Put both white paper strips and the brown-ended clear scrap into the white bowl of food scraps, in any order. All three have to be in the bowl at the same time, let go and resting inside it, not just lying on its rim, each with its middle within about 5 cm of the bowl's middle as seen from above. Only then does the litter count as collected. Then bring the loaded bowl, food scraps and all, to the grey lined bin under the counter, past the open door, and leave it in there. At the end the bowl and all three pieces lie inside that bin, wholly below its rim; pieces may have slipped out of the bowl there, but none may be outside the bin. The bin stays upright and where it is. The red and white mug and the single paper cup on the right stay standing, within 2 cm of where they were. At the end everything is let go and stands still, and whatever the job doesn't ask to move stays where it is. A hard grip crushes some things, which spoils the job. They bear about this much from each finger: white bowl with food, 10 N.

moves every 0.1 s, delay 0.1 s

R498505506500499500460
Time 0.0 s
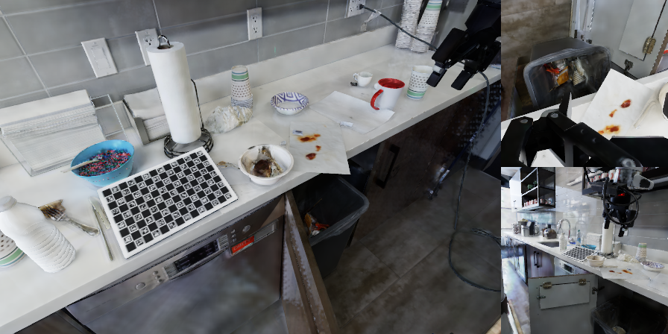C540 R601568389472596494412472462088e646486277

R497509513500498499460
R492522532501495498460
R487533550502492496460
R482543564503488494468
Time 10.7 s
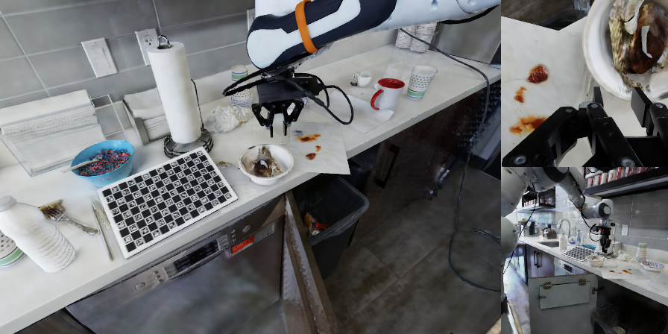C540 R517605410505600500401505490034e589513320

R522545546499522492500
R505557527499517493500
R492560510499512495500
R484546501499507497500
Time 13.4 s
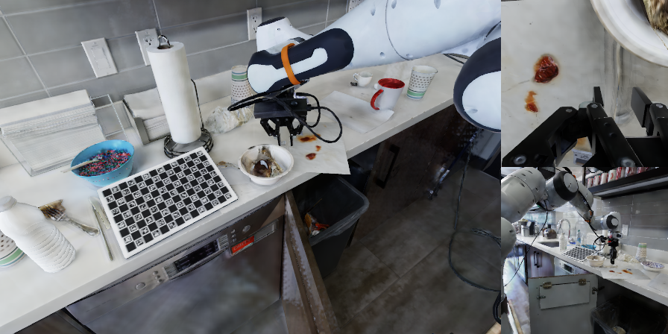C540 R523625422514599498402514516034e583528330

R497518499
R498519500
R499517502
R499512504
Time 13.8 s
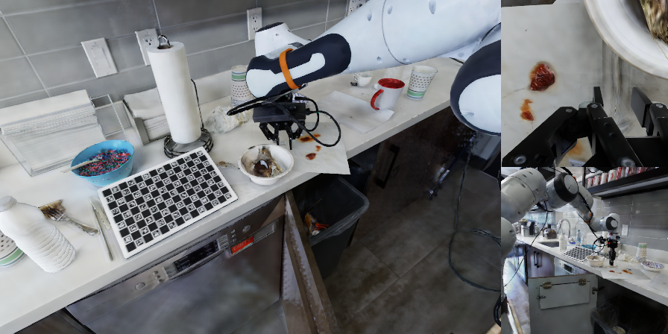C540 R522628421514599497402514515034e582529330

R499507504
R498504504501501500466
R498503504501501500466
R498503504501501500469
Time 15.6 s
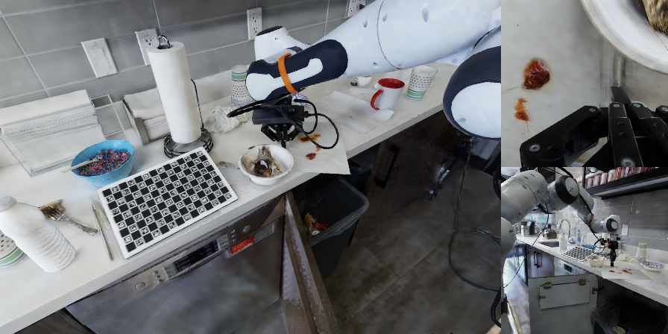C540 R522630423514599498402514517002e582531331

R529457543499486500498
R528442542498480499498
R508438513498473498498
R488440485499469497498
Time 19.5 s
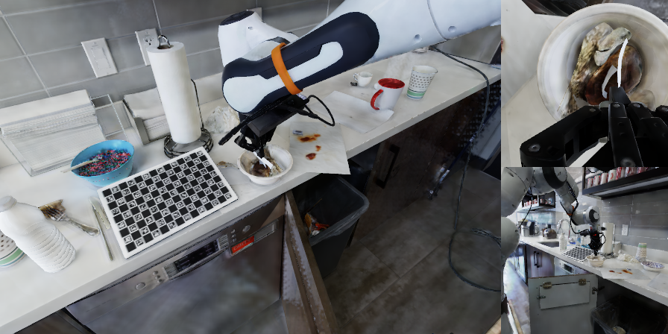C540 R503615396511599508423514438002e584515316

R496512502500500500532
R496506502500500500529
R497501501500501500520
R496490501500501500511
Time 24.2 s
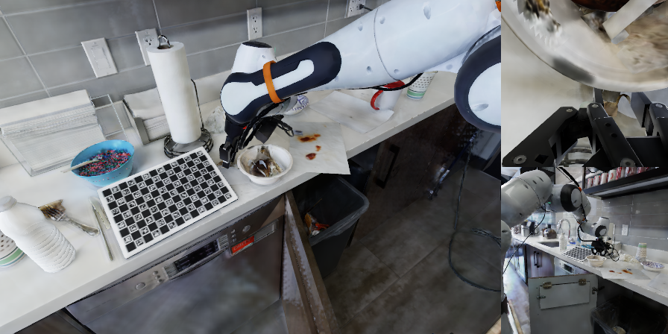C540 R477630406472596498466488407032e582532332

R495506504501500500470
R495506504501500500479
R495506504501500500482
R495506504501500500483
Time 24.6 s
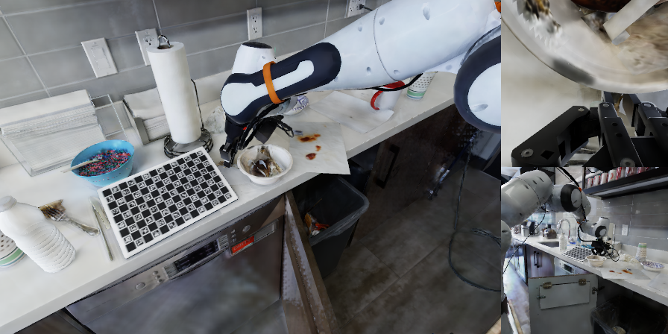C540 R477630406472596498466488407017e581533332

R495506504500500500483
R496506503500500500483
R497506503
R499506501
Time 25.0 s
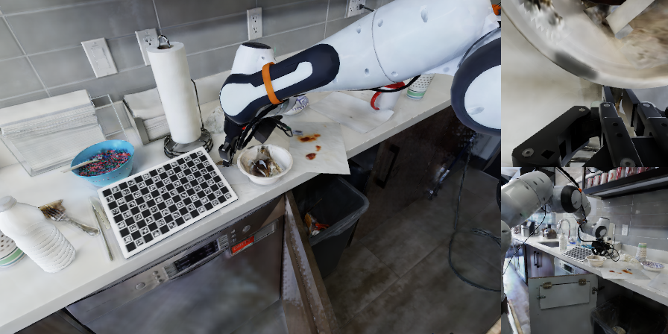C540 R476630407471596498466488407016e581534332

R500506500
R502506499
R502503499499505499490
R503501501499510499490
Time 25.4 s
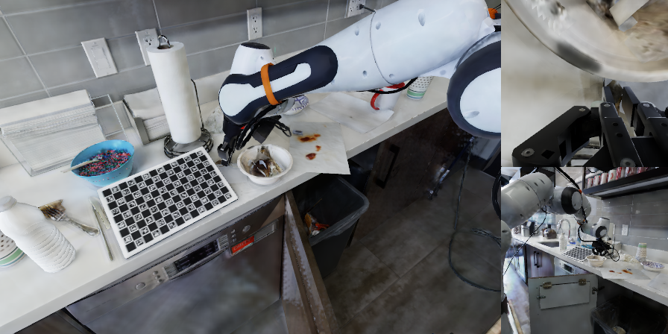C540 R475630408471596499466488407016e581535333

R502498506499526499490
R501495511500541499490
R498488514500550499490
R496481514500553499490
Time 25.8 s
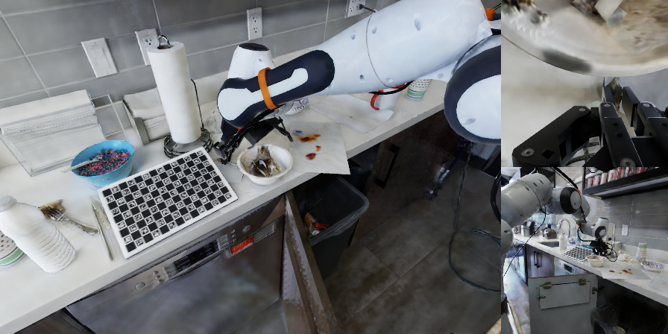C540 R474630410472596505445488418016e579535331

R494471510500551500490
R492461510500547500490
R494456504500541500490
R498455498500535499490
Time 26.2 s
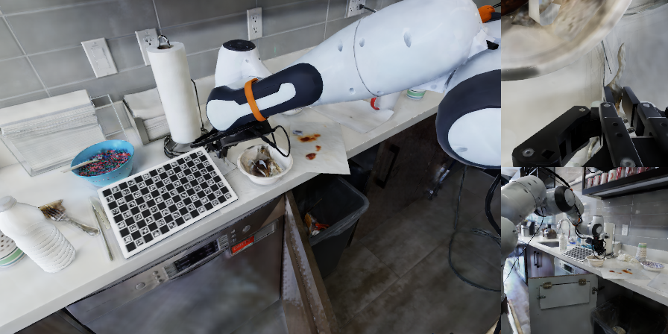C540 R471625413477596518413488453016e574535325

R510456492500529498490
R520457487499524498490
R541460482499518498490
R560461478498513497490
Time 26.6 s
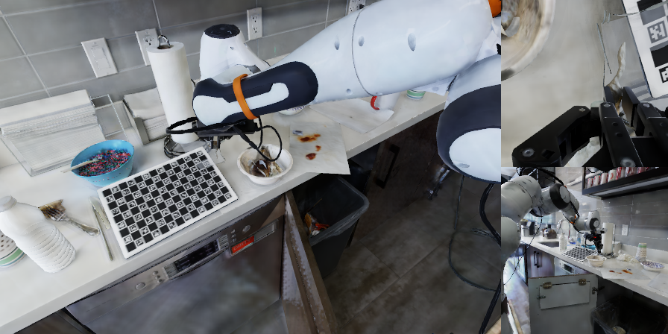C540 R469616411481595525404486477016e572533319

R583472473497509497490
R597481469497505498490
R600498465497503499490
R599512460496501499490
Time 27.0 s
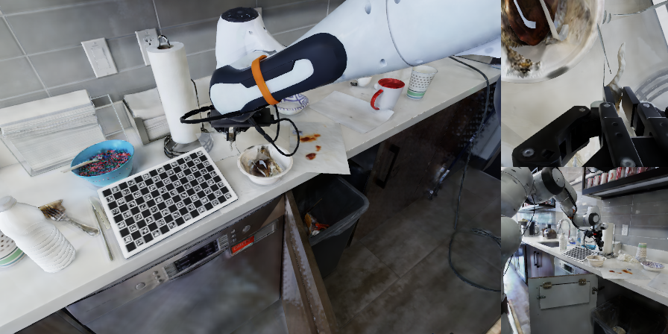C540 R484609411484595527402488485016e578520314

R581516461496500499490
R561512465
R539501471
R524493478
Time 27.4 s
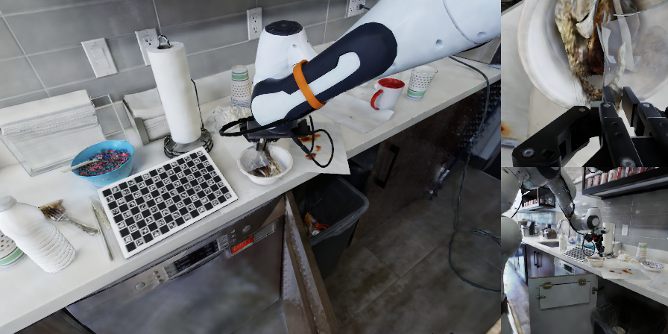C540 R503616406486596525402489486016e587509310

R517490482
R515490485
R515491487
R514491488
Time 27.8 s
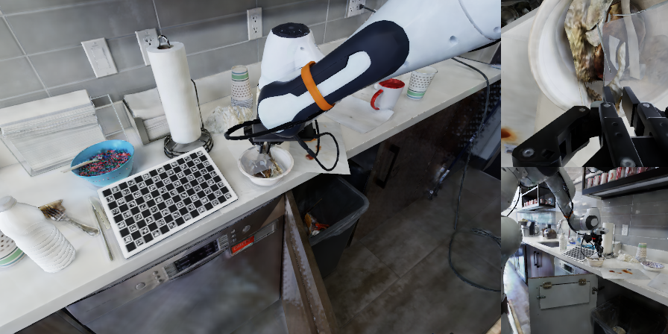C540 R505616404485596524402489486016e589506309

R513491490
R510491492
R506493495
R503497498
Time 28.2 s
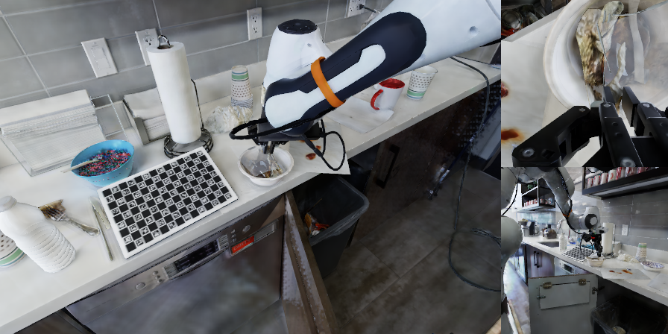C540 R508614401485596524402489485016e592504308

hold
R499502502
R498502503
R497502503
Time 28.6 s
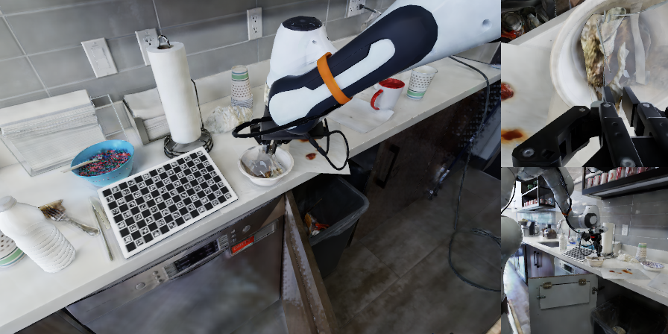C540 R509614400485596523402488485016e593503307

R497502503
R497502503
R497502503
R498502503
R498502503
R498501503
R498500503
R498499503
R498499502
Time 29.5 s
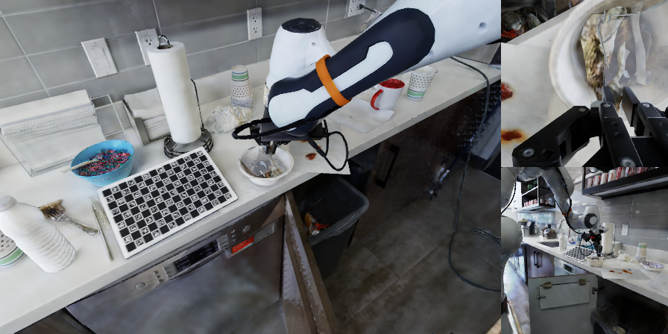C540 R509614401485596524402489485016e593503308

hold
hold
hold
hold
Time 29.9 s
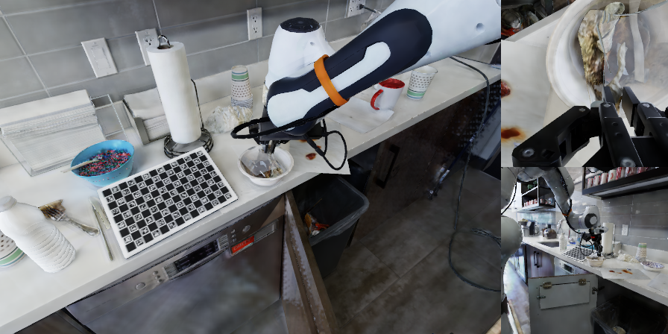C540 R508614401485596524402489485016e592503308

hold
R501503499
R501506499
R501511499
R501515499
R500514499500500501514
R499512500500500501514
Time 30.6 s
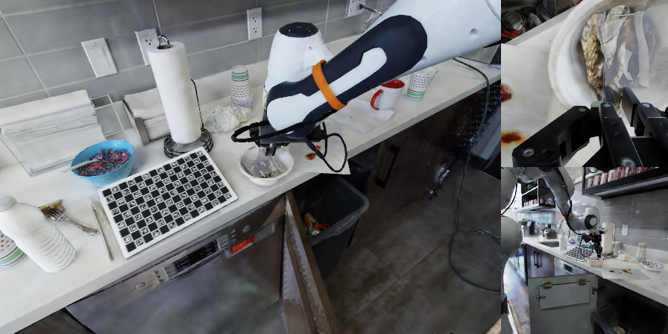C540 R509617401487596524402490486016e591504308

R499506499500500502514
R499502499500500502505
R497492496
R496485492500499501500
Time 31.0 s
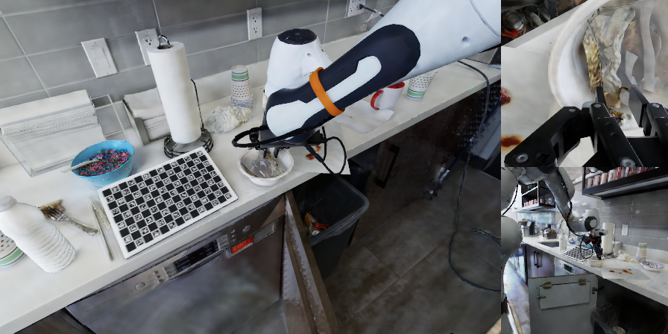C540 R509619401487596524402490485029e590505308

R491476479504489491500
R487469465508479480500
R486469454511470470500
R485472450513466465500
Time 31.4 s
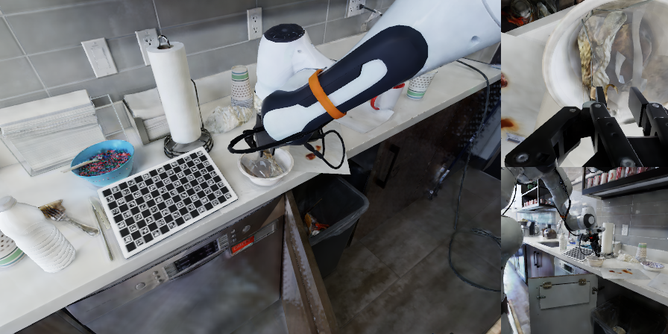C540 R505613395497595531405507469029e589504304

R487480454514465463500
R490486459514464461500
R490493463514463461500
R488500465515463460500
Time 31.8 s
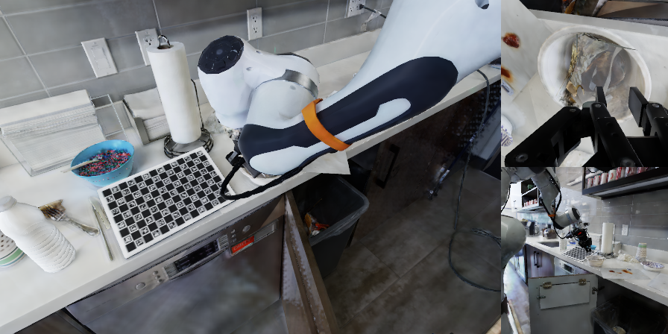C540 R500608382514588546427541445029e586504296

R491514477513467464500
R495525488511471467500
R500525501507481477500
R504520510503489486500
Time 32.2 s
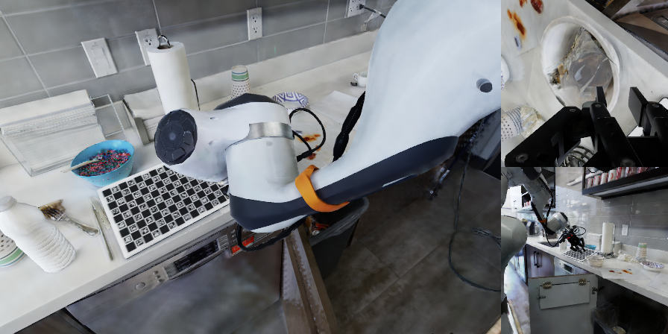C540 R497612373523573564464568436029e580508289

R504509511501495492500
R502500508499496495500
R500497504499497497500
R500498501498497498500
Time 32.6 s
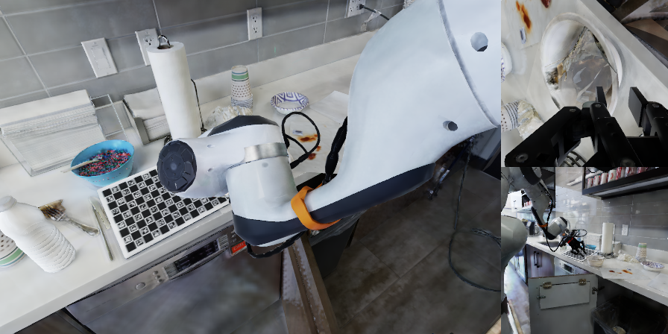C540 R498616376526569568473572437029e577512288

R501500499498497498500
R501501499498497498500
R501501499498498498500
hold
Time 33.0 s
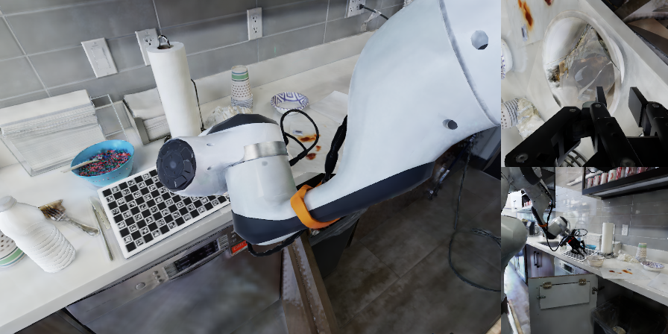C540 R498615376525569568475573436029e577512288

hold
R500501498
R500500498
R500499498
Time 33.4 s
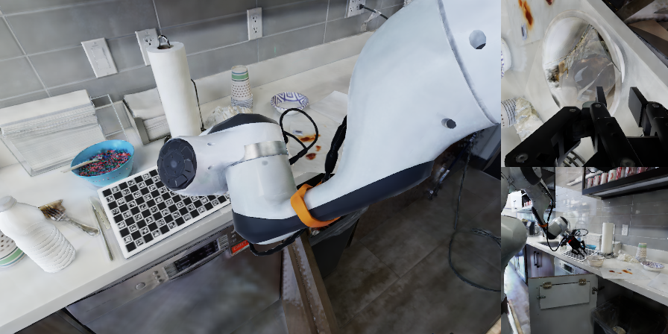C540 R498615377526569568476572435029e577512289

R500499498
R500498499
R501498499
hold
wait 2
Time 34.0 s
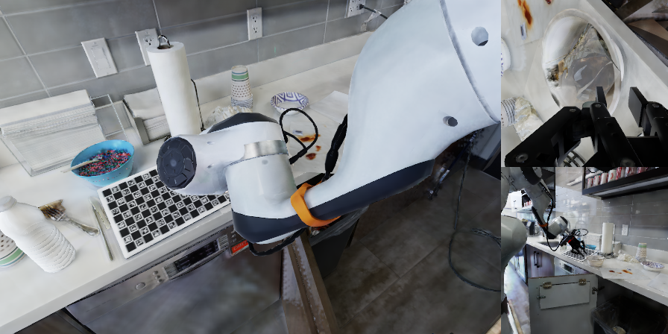C540 R498615376525569568476572435029e577512289

R502501499
R502501499
R502501499
R502503499
R502504499
R504508502
R505513506
R506517511
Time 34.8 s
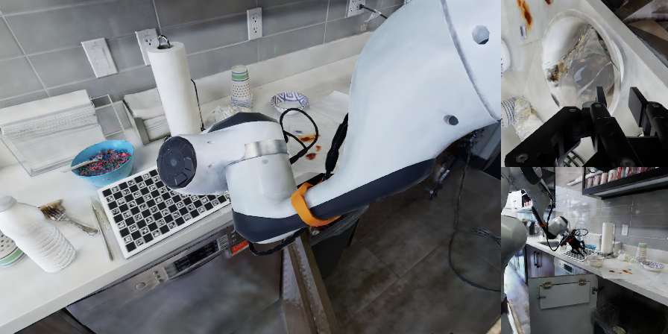C540 R498615376525569567476572435029e577512289

R506520515
R504522517
R503523518
R500520515
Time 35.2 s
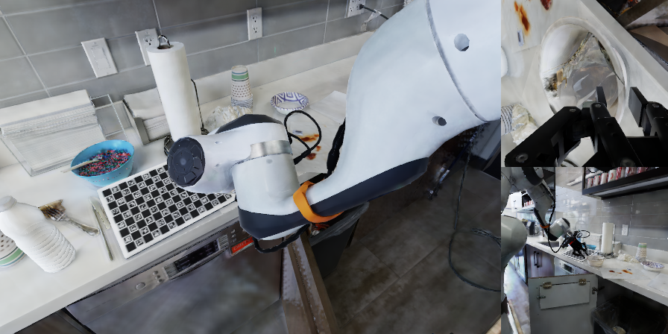C540 R501619380527570566476571434029e577512291

R499516511
R497511508
R495507505
R495505505502498501481
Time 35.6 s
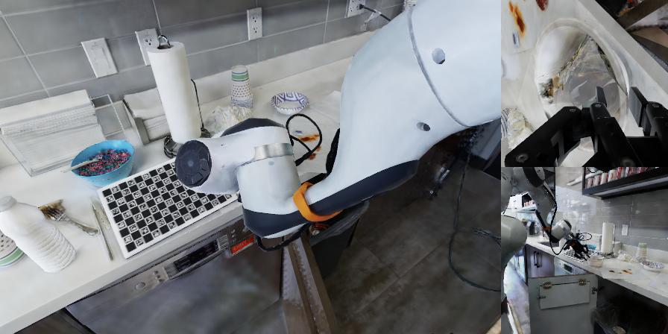C540 R502622382527570566476571434029e576514292

R495505505502499501481
R495505505502499501485
R497504505502499501494
R497503505
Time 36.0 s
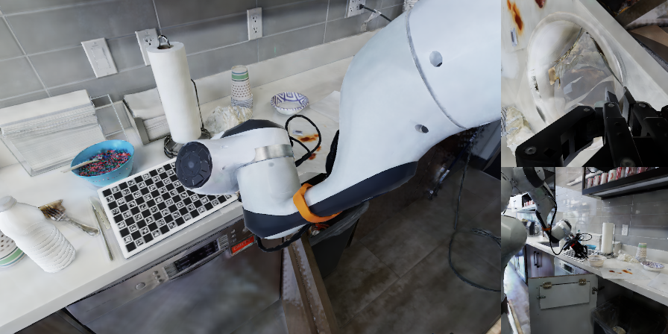C540 R502623382526570566476571434010e575514292

R498501504
R499500502
hold
hold
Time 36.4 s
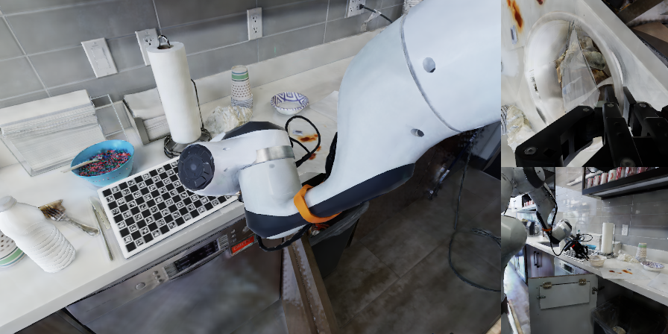C540 R501624383525570567476572434011e575515292

hold
hold
R498498499
R498497499
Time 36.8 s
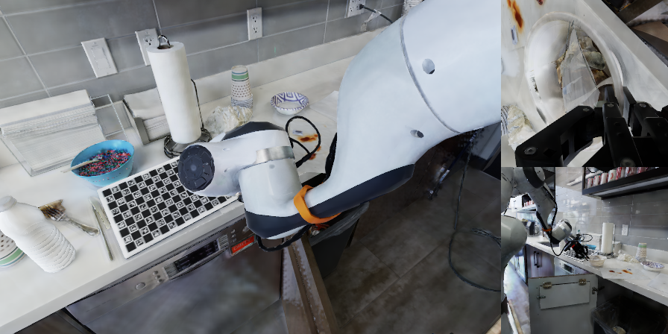C540 R501624383525570567476572435011e575515292

R498491498
R499486498
R500480497
R501476495
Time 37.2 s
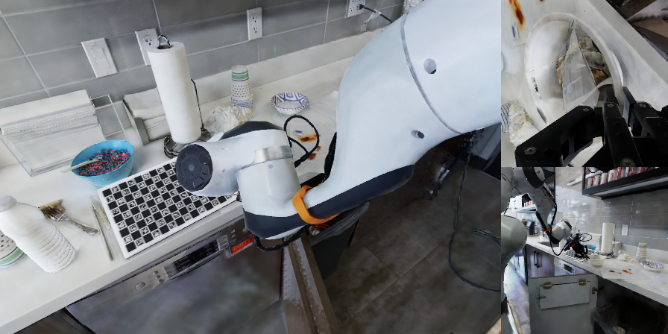C540 R499622383524569568475572435011e575514291

R504473494
R506472493
R508476493499501497500
R509480494498501496500
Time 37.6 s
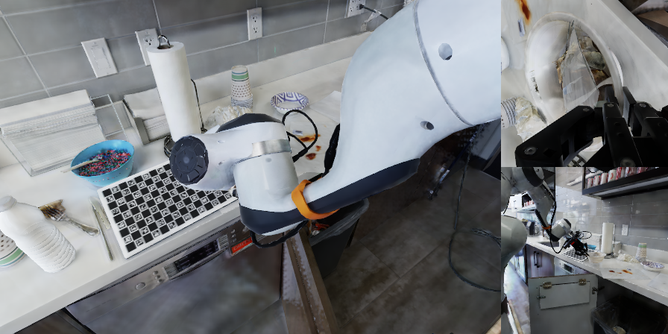C540 R498617382523569568474572436011e576513291

R510486494498500496500
R510489495498500496500
R510491495498500496500
R510491495498500496500
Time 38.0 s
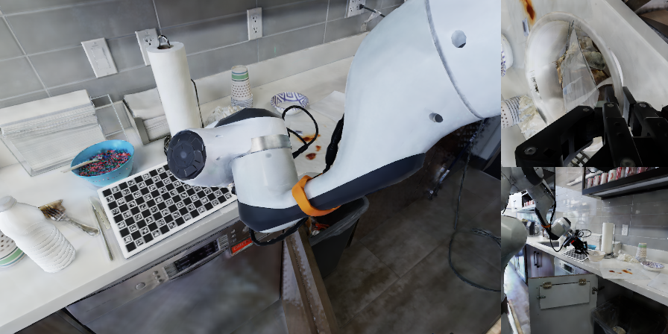C540 R498616382523569569474572436011e577512291

R510491495498500496500
R510491495498501497500
R508492495498501498500
R506495495
R504499495
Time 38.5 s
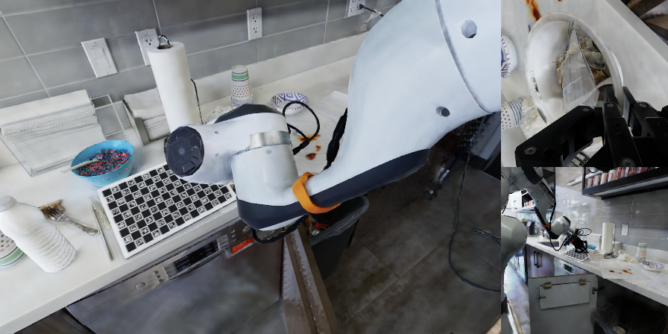C540 R499613382525569568476573436011e578511291

R504503496
R503505497
R502504499
R500503500
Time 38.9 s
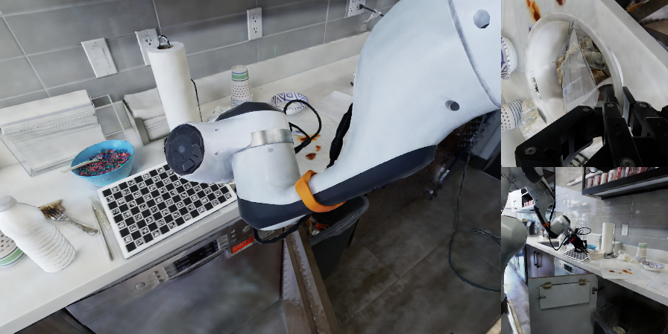C540 R500613381526569568476572435011e578511290

hold
hold
hold
hold
R498500500
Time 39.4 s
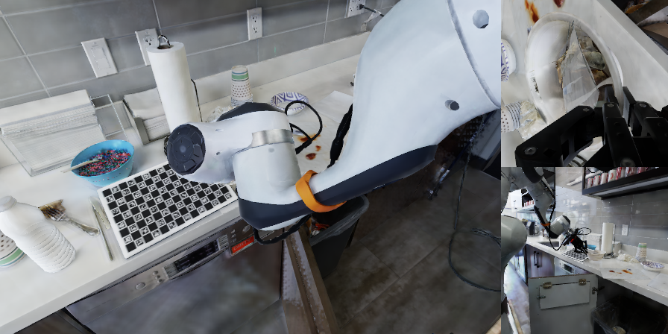C540 R501613381526569567476572435011e579510291

R498500500
R498500501
R498501501
R498501501
R498500505500498500500
R499499509499497501500
R501497523497492501500
R504494536495487501500
R511491551493482501500
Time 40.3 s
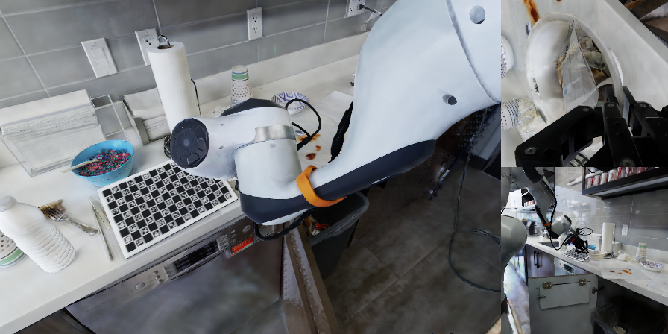C540 R500613384523571567477570433011e579510293

R518490560492479501500
R526490564493476500500
R530492562494475500500
R535495557496474499500
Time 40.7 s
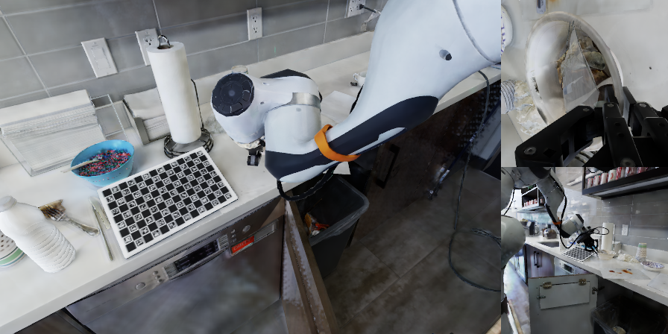C540 R503611403508577564488564424011e584508301

R537497553497474498500
R541499548499474498500
R544501545500475498500
R548502540500477498500
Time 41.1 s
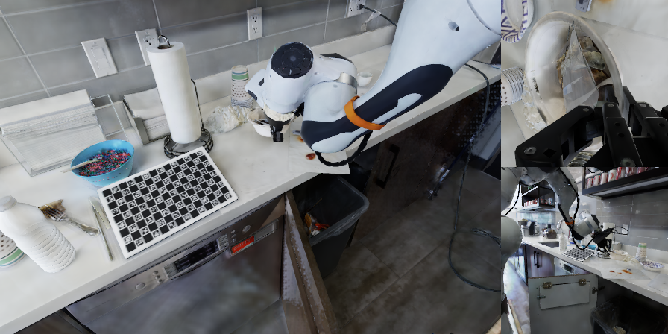C540 R516609425491578561509562422011e593505313

R551503536501478498500
R553503530501480499500
R554503525502482499500
R555504519502484499500
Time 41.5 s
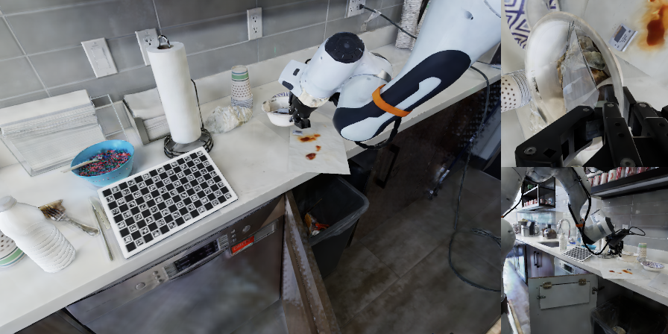C540 R529609437480577560523563426011e601505321

R555504513502486500500
R555504507501488500500
R555504504501490500500
R556503499501492500500
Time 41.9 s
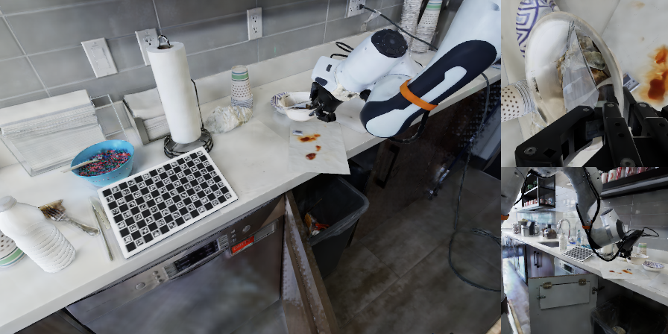C540 R546609444472576559531565431011e612503327

R556503496501493500500
R557503492501495500500
R559503488501496499500
R562503484501497499500
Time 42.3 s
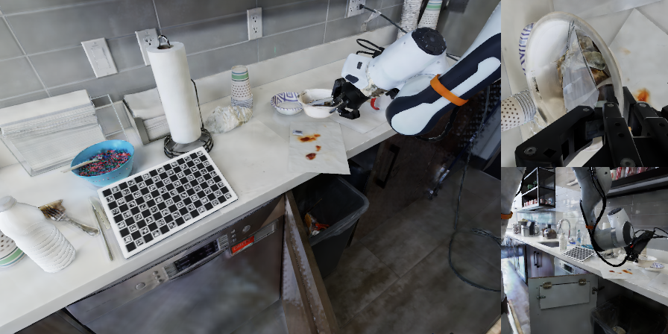C540 R562608446468574559534567434011e626502330

R563503481
R566503478
R568503475500500499500
R570503472500502499500
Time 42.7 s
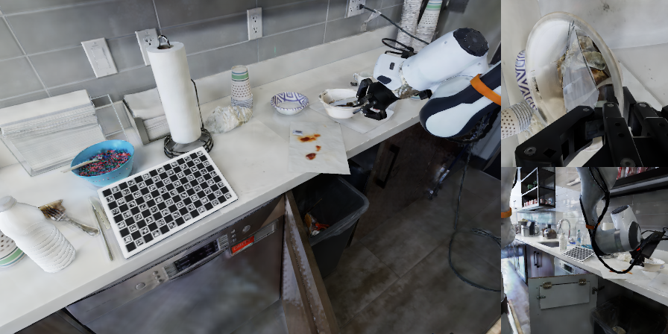C540 R581608443467574559535568435011e638499328

R570503469
R568504466499503499500
R568503464498504500500
R567505462497505500500
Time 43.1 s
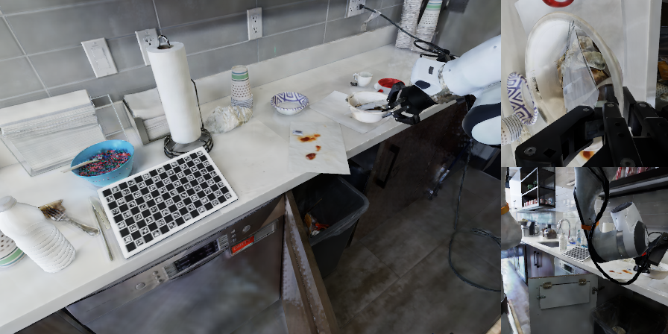C540 R602609437469574560535567435011e649497323

R566506461497505500500
R565509459497504500500
R563512458497502500500
R557523456496499500500
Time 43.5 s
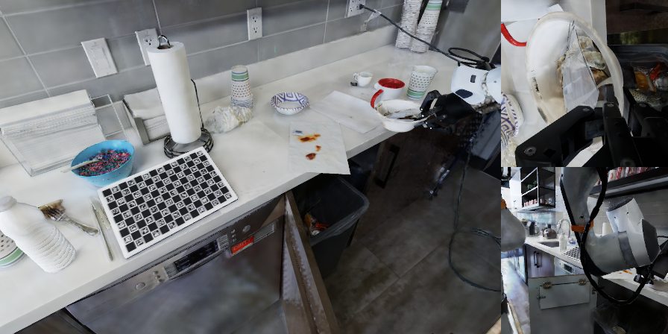C540 R622613426471576559535565433011e657496316

R553532456496497500500
R537548459495493500500
R522562463495489500500e553529511
R502573472495484500500e557540524
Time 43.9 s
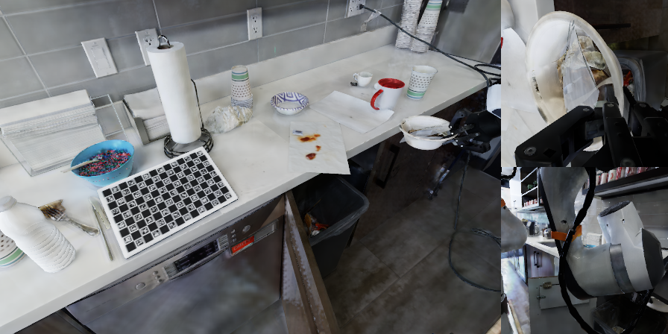C540 R639622414473579555540561431011e663497314

R489581481495483501500
R477583491495483501500
R469584497495483500500
R462581504496483499500
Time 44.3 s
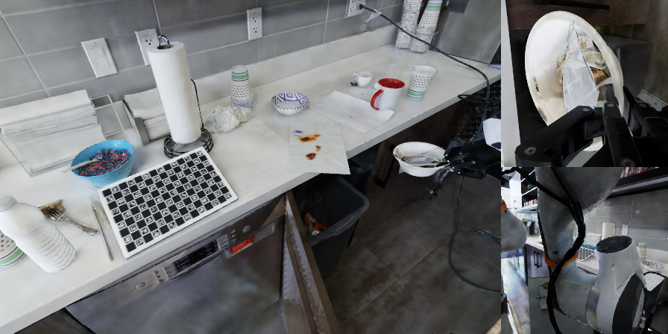C540 R637641406465582546551558436011e675507322

R460577512497484499500
R458572520499486499500
R458570524500488500500
R456567527501490501500e483564555
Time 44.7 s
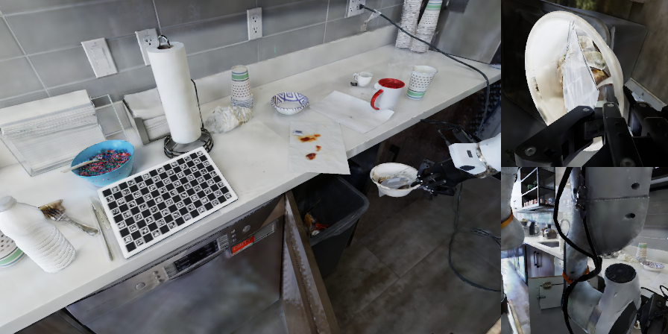C540 R624661407460584537562554443011e674520338

R454565529501492501500
R452562533502494502500
R451560535502496502500
R450557537502498502500
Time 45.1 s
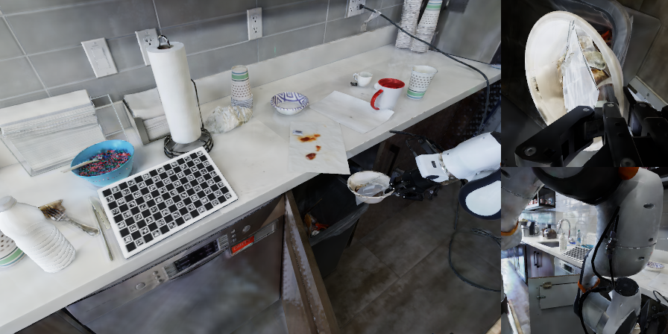C540 R609675415456583533566555449011e667534351

R450556538502499502500
R450555538502500502500e465566529
R450555538502501502500
R450556538502503501500
